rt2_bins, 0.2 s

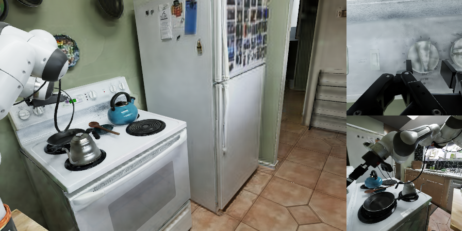R 506 653 218, 12 70 -70, -97 23 7, 46. Camera -78 -605 555, 78 51 -37, 52 -85 -8

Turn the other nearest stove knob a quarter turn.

0 128 131 127 129 128 128 123
